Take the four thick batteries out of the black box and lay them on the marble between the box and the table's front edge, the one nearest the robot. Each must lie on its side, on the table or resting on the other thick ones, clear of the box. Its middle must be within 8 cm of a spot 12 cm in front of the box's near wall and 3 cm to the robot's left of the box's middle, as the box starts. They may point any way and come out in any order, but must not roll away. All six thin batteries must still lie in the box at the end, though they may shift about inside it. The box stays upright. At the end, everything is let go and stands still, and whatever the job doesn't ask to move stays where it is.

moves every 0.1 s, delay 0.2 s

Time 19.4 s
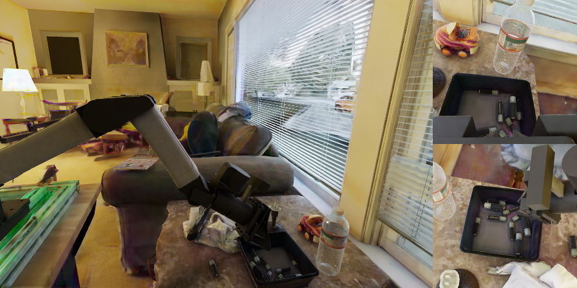C515 R540603364584554505520477405021

R510516484494502505500
R506516485494501505500
R502516487495501506500
R501515488495500506500
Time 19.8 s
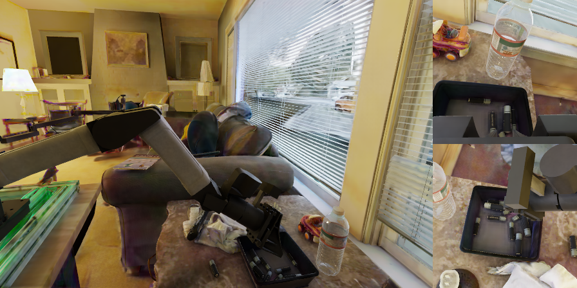C515 R547606362585553501518473405021

R501514488496500505500
R501512488496500505500
R501512488496501505500
R501512488496501505500
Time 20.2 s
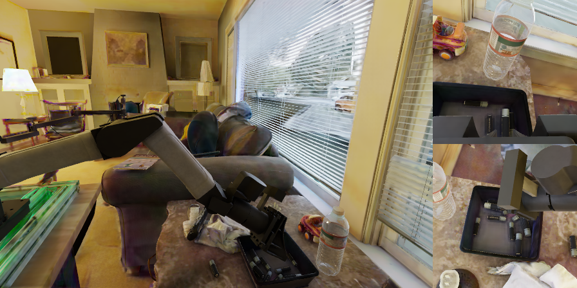C515 R550608361585553500517472406021

R498511489496500505500
R495510490497500505500
R493510490497500505500
R494509490497500504500
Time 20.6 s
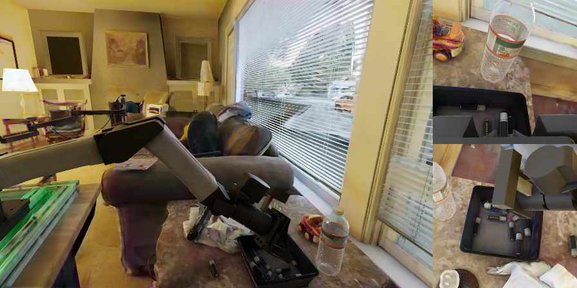C515 R552609361585553499517471406021

R494509490497500504500
R494509490497500504500
R494508491498500504500
R495508494498500504500
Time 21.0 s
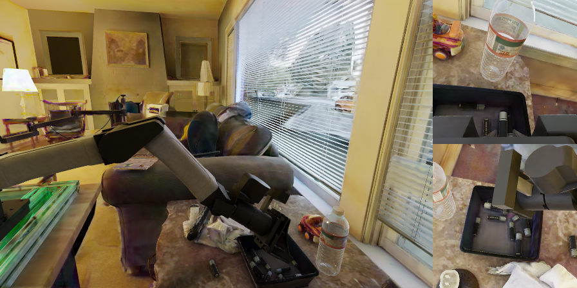C515 R551609360584554498517470406021

R496506498
R497504501
R500501502
R502497503
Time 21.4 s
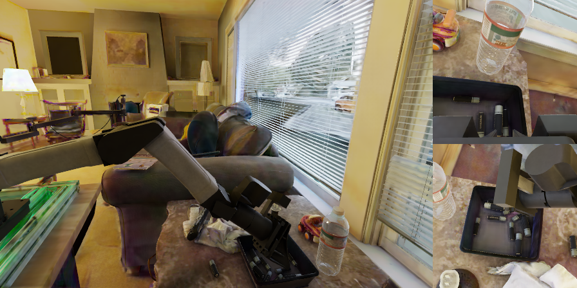C515 R550612357582557497518469407021

R503496503
R503496502
R503496501
R502497500
R502497501
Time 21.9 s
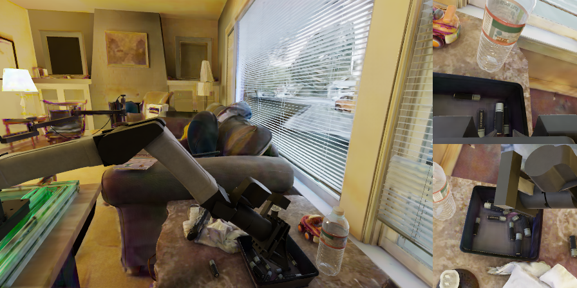C515 R550612357582558497518468407021

R501498501
R501498500
hold
R507501502501501498500
R514503504
R520507506501500497500
R518513506501501499500
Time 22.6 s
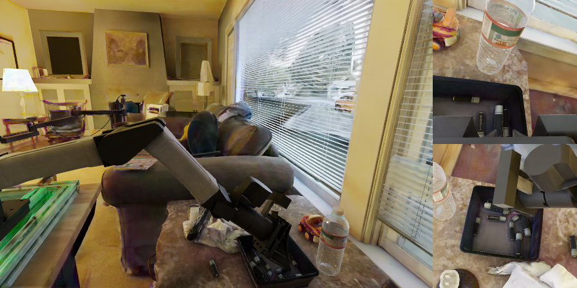C515 R551611358583556497518468407021

R511517505500501501500
R501522503500500504500
R493524502500500505500
R490522502500500505500
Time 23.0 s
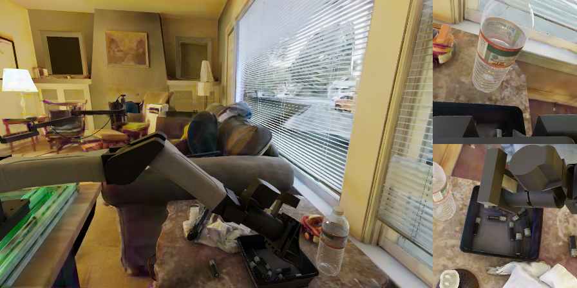C515 R560612359586551497515468406021

R491519502500500504500
R493515503500500504500
R494513503500500503500
R494512503
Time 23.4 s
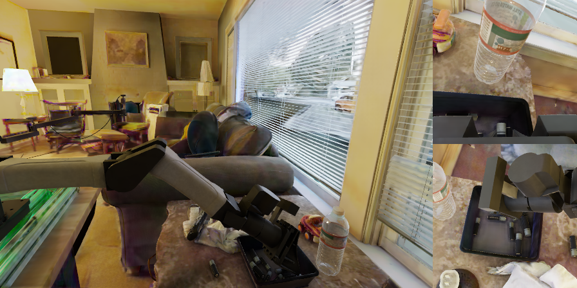C515 R558617359584554496516468407021

R494512503
R495510503
R495510503
R495509503
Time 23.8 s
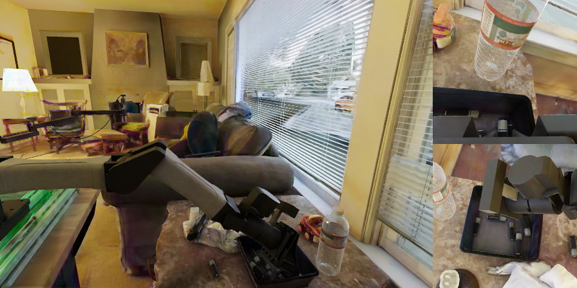C515 R557619358584555496517468407021

R496507503
R496506503
R496506503
R496506503
R496506503
R497506502
R498504501
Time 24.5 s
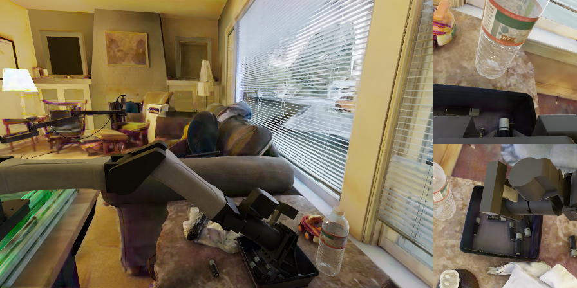C515 R557620359583555496517468407021

R499502500
hold
hold
R500499499500500501488
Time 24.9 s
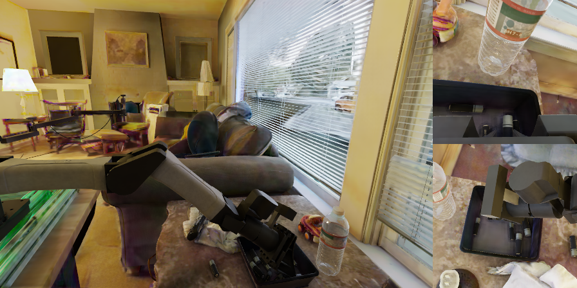C515 R556621359583556496517468407021

R500499499500500501488
R500499499500500501495
hold
hold
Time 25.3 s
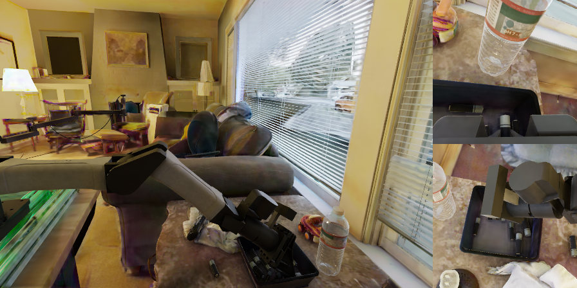C515 R556621359583556496517468407012

hold
R504491499500500499500
R507482498501500498500
R514464499501500495500
R521445501502500492500
R522434503502500490500
R524422503503500488500
R523428503503500488500
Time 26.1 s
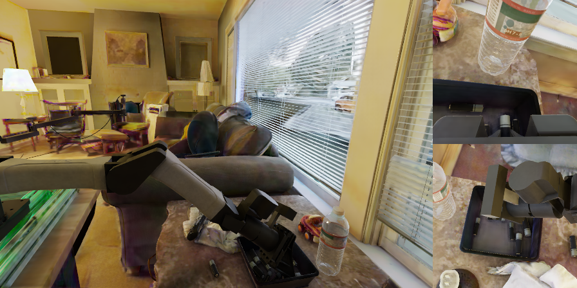C515 R556620359582557496517469407012

R515437502503500490500
R505450502502500493500
R496459500502500495500
R496457500502500495500
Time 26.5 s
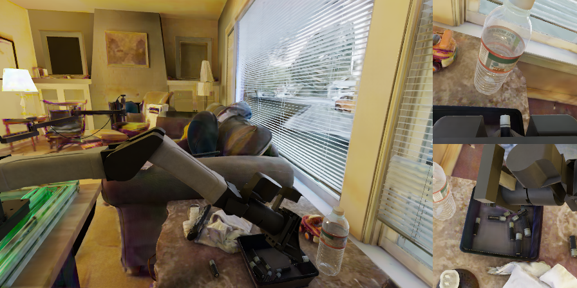C515 R559608360585553497516469406012

R499449500503500493500
R502441501504500491500
R502436502504500489500
R501436503504500489500
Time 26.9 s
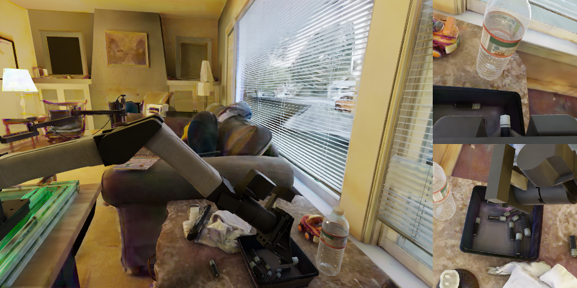C515 R551607359581558496517470406012

R499439503504500490500
R497442502504500491500
R495444502504500492500
R493445502504500493500
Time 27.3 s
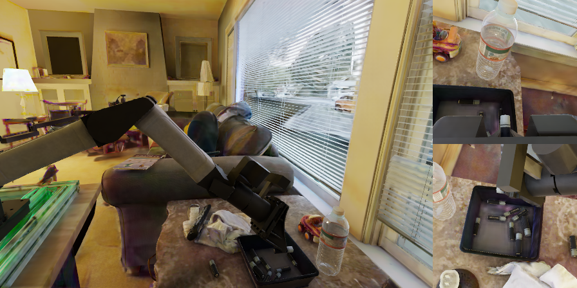C515 R547598358581558496516471406012

R486453502505499493500
R479462502505499494500
R475474502505499495500
R479480503505500494500
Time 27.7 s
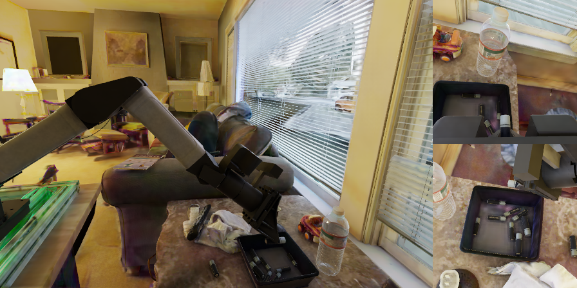C515 R540591357580559496515473405012

R485481504505499493500
R491478505505499492500
R499472506505499491500
R504469507505499490500
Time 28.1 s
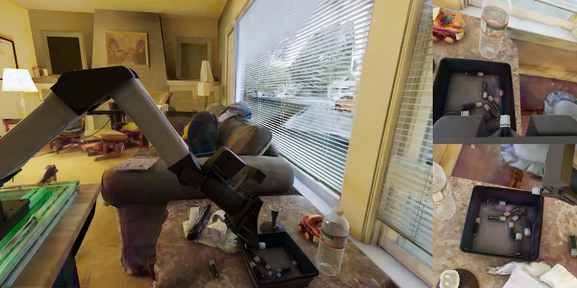C515 R528595355577564496515475404012

R506468507505499490500
R505470507504498490500
R504472507504498491500
R504474507504498491500
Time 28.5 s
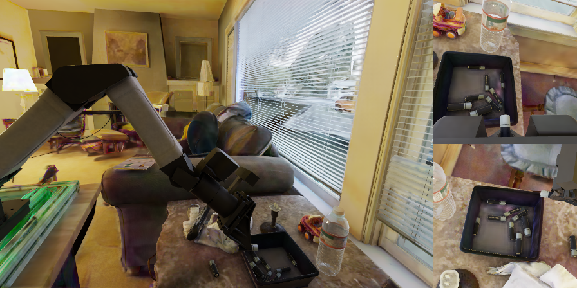C515 R524595355577564496515477404012

R504474507504498492500
R505473507503499491500
R508471507503499491500
R511470507503499491500
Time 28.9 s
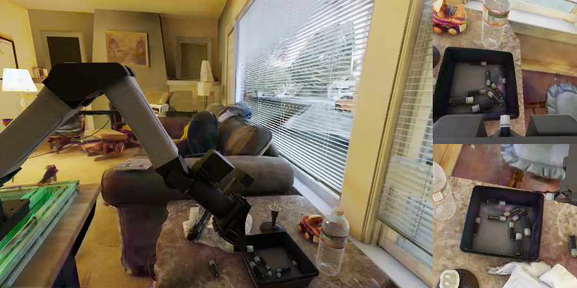C515 R521596355576564497515478404012

R513470507503498491500
R513470507503498491500
R513470507503498491500
R513470506502498491500
R512473506502499491500
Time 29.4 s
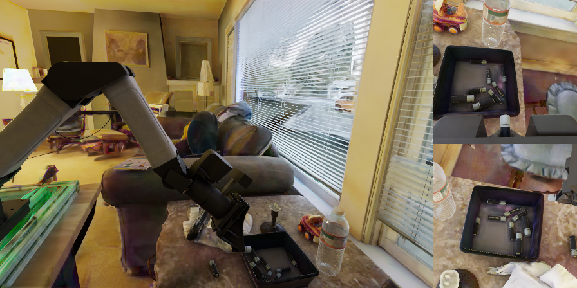C515 R520596355576564497515478404012

R508483505502499494500
R502496503
R497506501
R495509499
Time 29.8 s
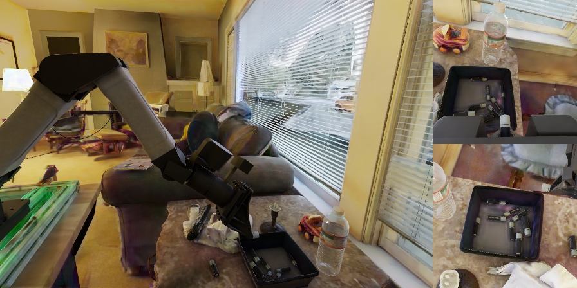C515 R525587357582557499514479403012

R496507499
R497507499
R497506499
R497506499
R497506499
R497506499
R497506499
R498505499
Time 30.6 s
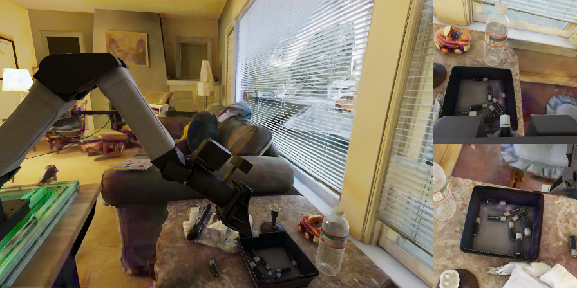C515 R524587357582557500514480403012

R498505499
R499504499
R499504499
R499503499
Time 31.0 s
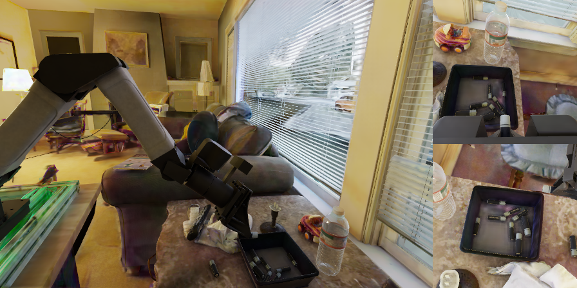C515 R524588357582558500514480403012

R500502500
hold
hold
hold
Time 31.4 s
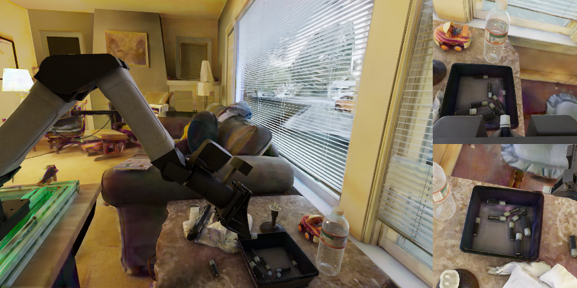C515 R523588357581558500514480403012

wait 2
R497505500
R492510500
R484522500501500498500
R478531501502500497500
R480528503502500496500
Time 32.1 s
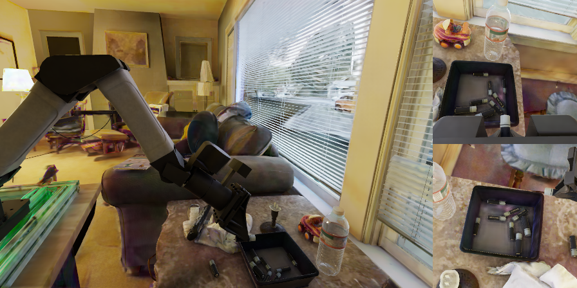C515 R522591356581559500515480403012

R483525504503500495500
R488518505504500492500
R491515505504500490500
R489519504504500491500
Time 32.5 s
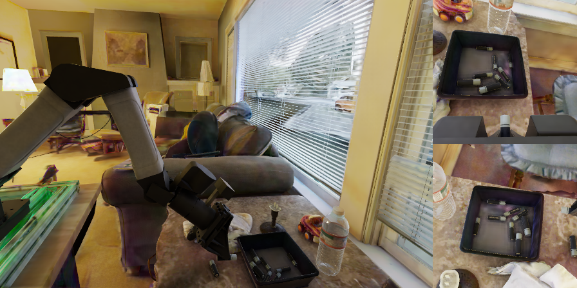C515 R511604356578563500515481403012

R488521505504500491500
R493514505504500491500
R497512504503500493500
R501510503502500493500
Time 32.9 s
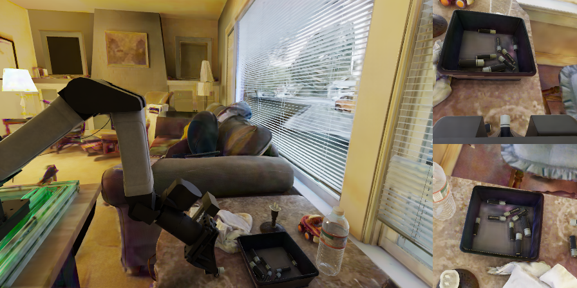C515 R503615356579562501515483403012

R504507503502500494500
R503508503501500496500
R505502503501499496500
R506499503501499496500
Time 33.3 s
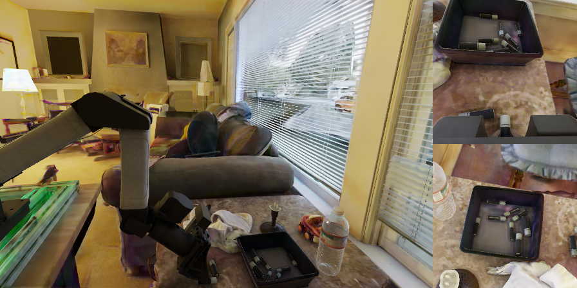C515 R499622355579561501514483402012

R505499503
R504499502
R504499502500500499517
R503499502500500499517
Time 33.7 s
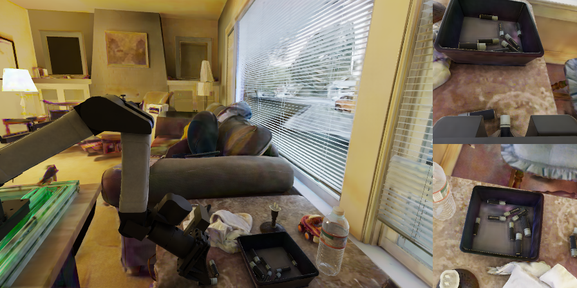C515 R500623356580560502514484402012

R504499502500500499512
R504498502
R504497502
R503498502
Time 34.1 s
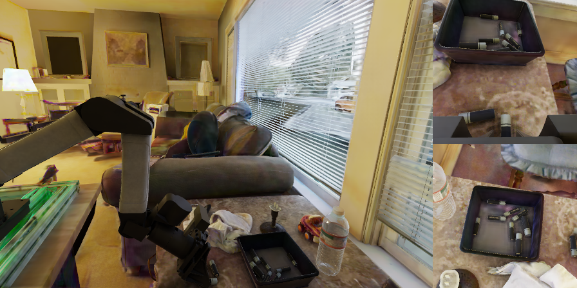C515 R500623356580560502514484402028

R502498501
R502498501
R501495500
R500490500
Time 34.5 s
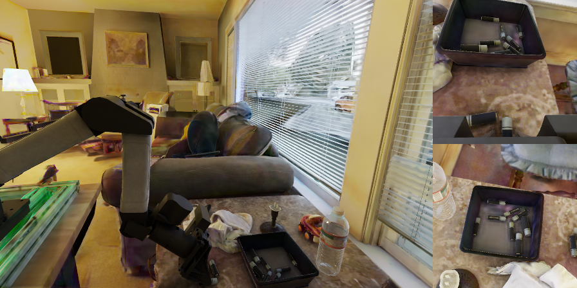C515 R501623356581559502514484402027

R500478500
R500466500
R504454501501499499500
R510448503
R519455509503497504500
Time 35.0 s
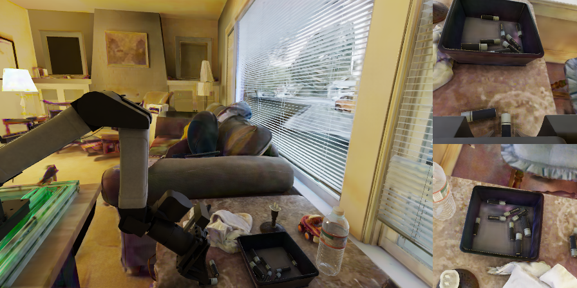C515 R499619356580561502515484402027

R524465514504494511500
R529476519505492516534
R529481520506491518534
R521487518506492520522
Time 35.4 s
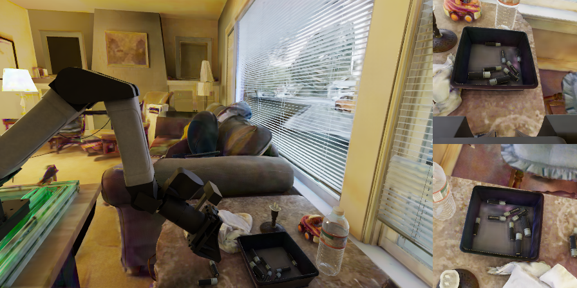C515 R508606360579561506518486403033

R517498517505492521500
R515510516505493522500
R507522512503494521500
R498533508502496520500
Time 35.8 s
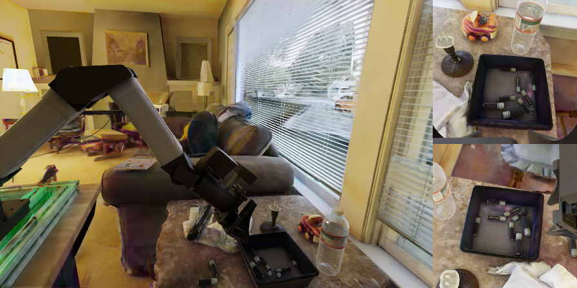C515 R524596369573566517527495404061

R494534505501497517500
R498529504501498513500
R501521504501498510500
R503514502501499507500
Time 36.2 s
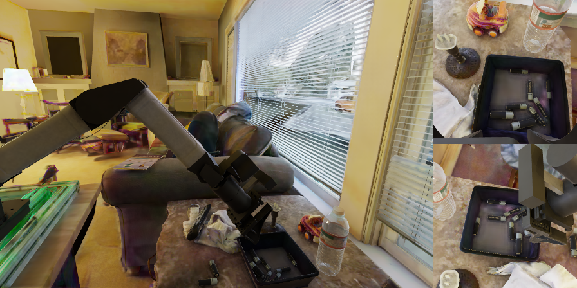C515 R529602373562575522532501405061

R504509502501499505500
R503508500501500504500
R501510500501500504500
R501511500501500504500
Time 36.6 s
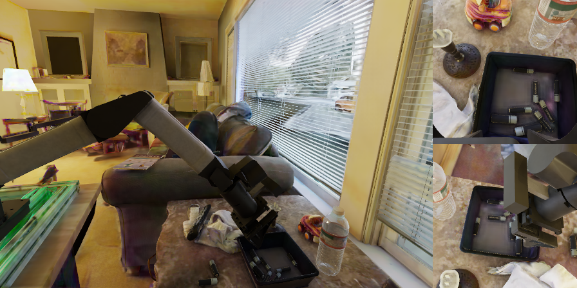C515 R532606375558578523533503406061

R502511500501499504500
R502510501501499503500
R500508500
R498506498
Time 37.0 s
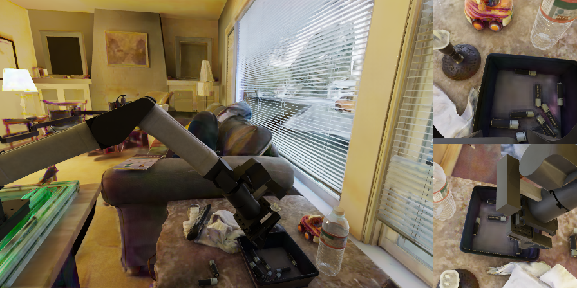C515 R534608376557579524533504406061

R498504498
R499503498
R499503498
R499503498
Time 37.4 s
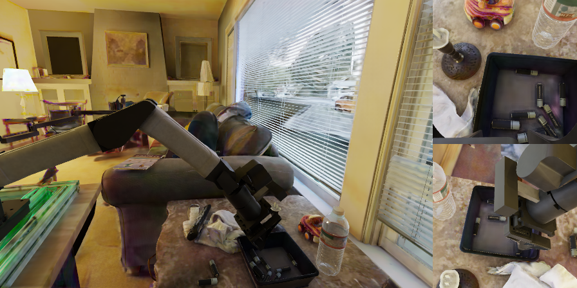C515 R534608376556580524534505406061

R499503498
R499502498
hold
hold
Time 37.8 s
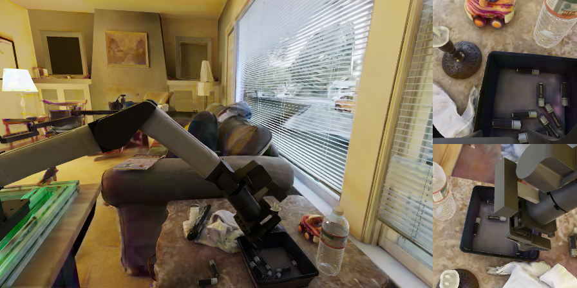C515 R533609376555580525534506406061

hold
R504504500
R508509500500501498500
R511517499
R511521498500501497500
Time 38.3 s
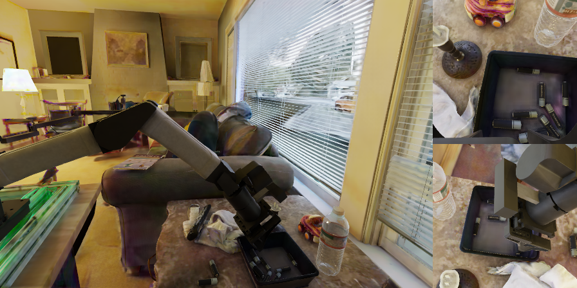C515 R534610377555580525534506406061

R511519497500501497500
R507515497
R507508497500501497500
R507503497500501497500
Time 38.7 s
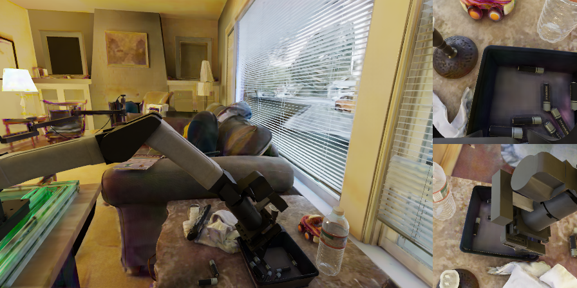C515 R534618377554580525534506406061

R507502497500501497500
R506504497
R504506496500501498500
R503507496
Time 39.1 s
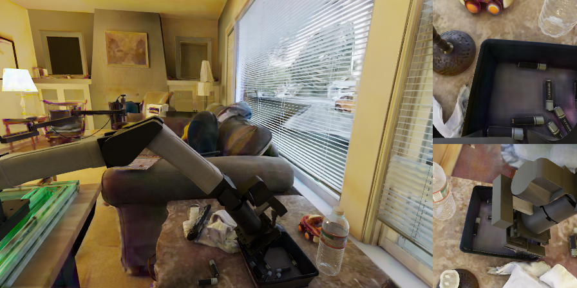C515 R534620376554581524534506406061

R503506497499501499500
R503504498
R503502498
R502501498
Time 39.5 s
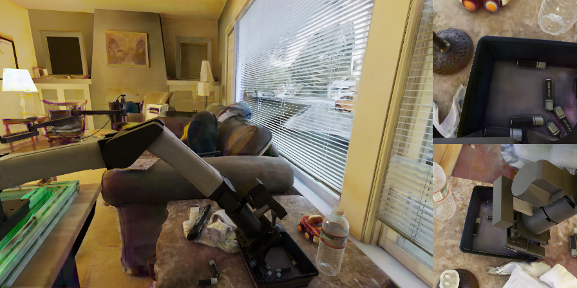C515 R534622376554580524533506406061

R502501498
R502501498
R502500498
R501500498
R501500498
hold
R501500499500501499481
R501500499500501499481
R500500499500500500491
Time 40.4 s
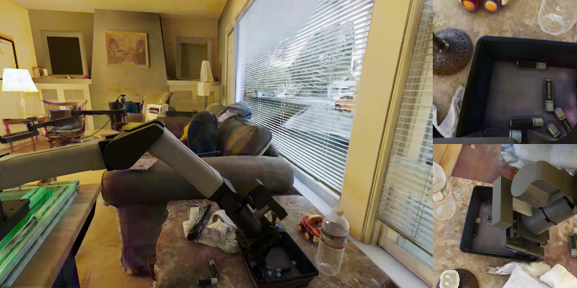C515 R535622376554580524533506406056

R499501500500500500495
R499501500500500500495
R499501500500500500495
R502493502501500499505
R505484504501500498500
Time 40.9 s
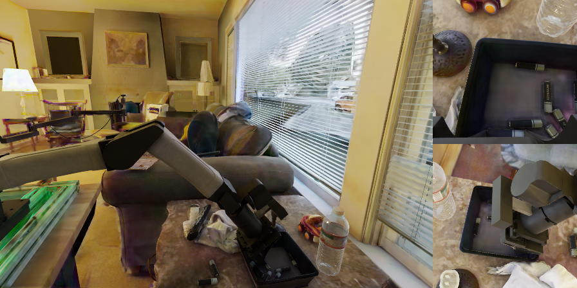C515 R535622376555580524533505406048

R513466505502499494500
R521447507502499491500
R523432506502500490500
R526418507502500488500
R522427505502500490500
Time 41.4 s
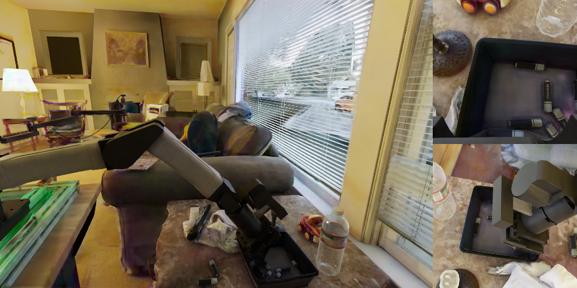C515 R535621376556579524533505406048

R512432503502499493500
R500441500
R491443498500499501500
R489437496
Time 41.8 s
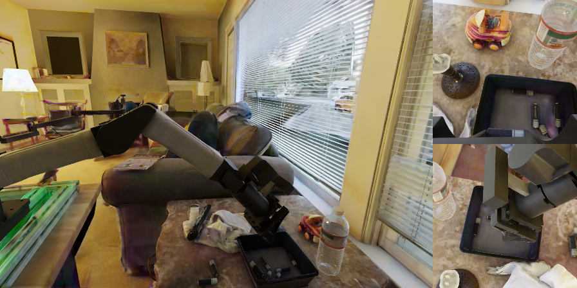C515 R541604377563573526534504406048

R484446493499500501500
R477458489499500502500
R471479486498499503500
R471494485498499504500
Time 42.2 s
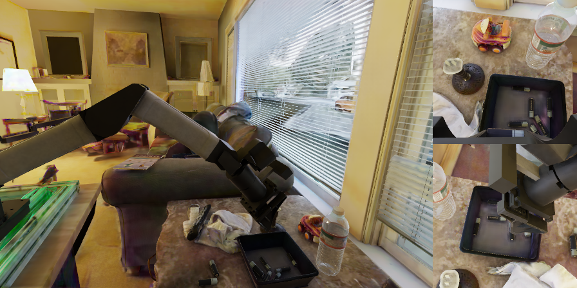C515 R537593376561575525533504406048

R476498487
R485493490499499499500
R495482495500498496500
R504474497501498493500
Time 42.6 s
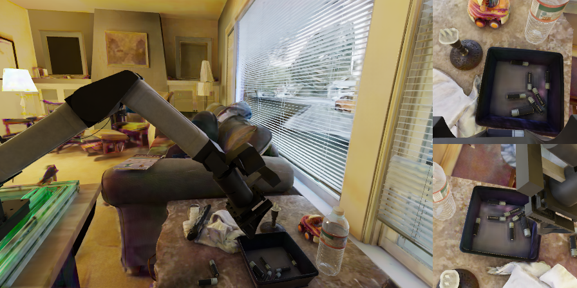C515 R524598371553582522533505406048

R508470498501498492500
R507472499501499493500
R505475499501499494500
R503478499501499495500
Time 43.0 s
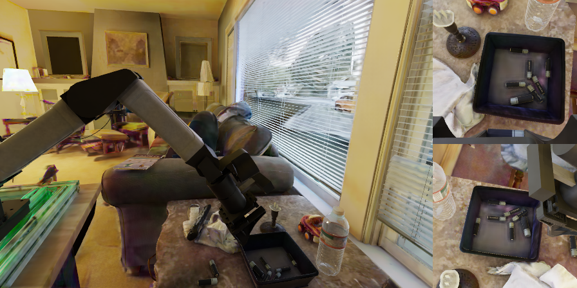C515 R521600369552583522533504406048

R502479498501499495500
R503478498501499495500
R506475499501498494500
R510473501501498494500
